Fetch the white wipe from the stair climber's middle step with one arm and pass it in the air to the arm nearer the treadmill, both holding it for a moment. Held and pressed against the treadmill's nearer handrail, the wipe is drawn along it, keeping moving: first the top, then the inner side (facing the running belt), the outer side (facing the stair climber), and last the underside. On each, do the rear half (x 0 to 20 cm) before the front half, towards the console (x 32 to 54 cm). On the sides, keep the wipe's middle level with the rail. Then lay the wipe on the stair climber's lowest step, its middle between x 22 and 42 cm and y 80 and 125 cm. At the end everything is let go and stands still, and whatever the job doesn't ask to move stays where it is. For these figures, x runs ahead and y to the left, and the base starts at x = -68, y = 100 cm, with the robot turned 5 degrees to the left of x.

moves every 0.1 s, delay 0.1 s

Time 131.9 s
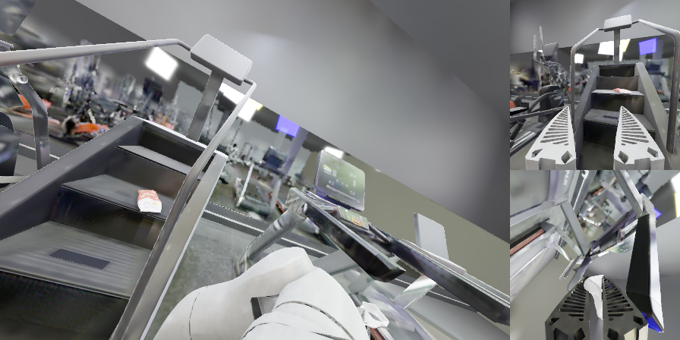C506 R645575354568479570439431539026e511596318 L388606259457501590590500543109e501589145 E441520

R497470472482504481490e509508489
R497481485489503488490e505505493
R499490494496502495490e501501497
R499496497
R500499498
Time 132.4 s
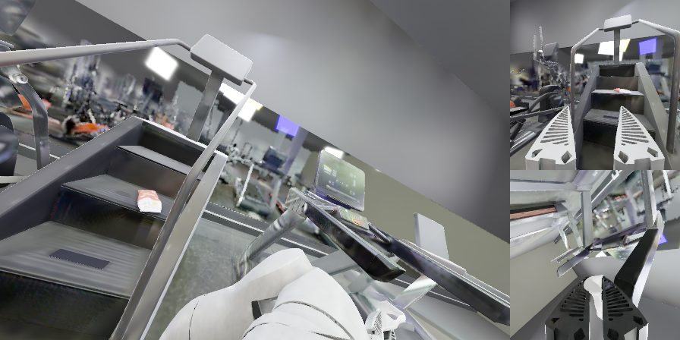C506 R644565344567479571429457555026e514599314 L388606259457501590590500543109e501589145 E441520

hold
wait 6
R499498508500499500490e500501498
R498495529499496500490e498500498
R493490553499493499490e495499498
R490489562499493499490e492499497
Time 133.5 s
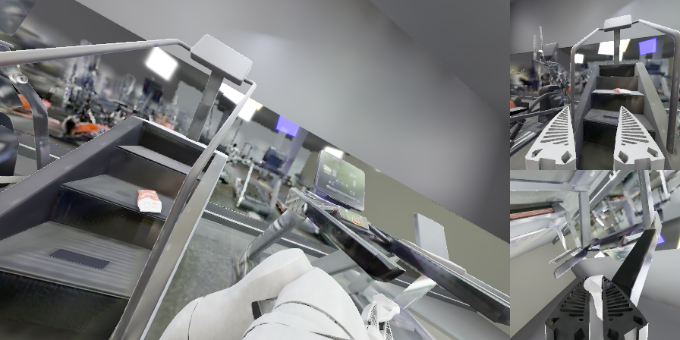C506 R643563352565479573427456552026e513599314 L388606259457501590590500543109e501589145 E441520

R487490557499494499490e491498496
R489494538498496499490e494499496
R495498515e498500497
R499500503
hold
